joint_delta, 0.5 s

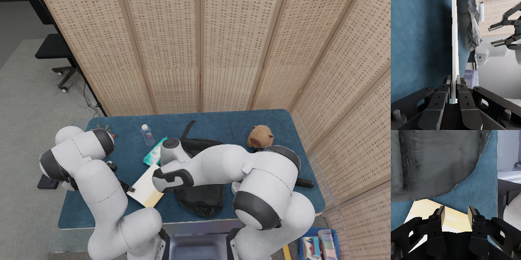R joints 30 3 24 -143 19 143 91, 248 137 120, -19 11 -98, -97 12 20, 38. L joints 27 35 17 -128 -31 88 48, 253 355 50, -32 -89 -32, -18 -28 94, 6. Camera -115 -6 1145, 57 1 -82, 0 -100 -2

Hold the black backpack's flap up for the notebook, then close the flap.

R500359533357324517720511 L497464506490517485485494
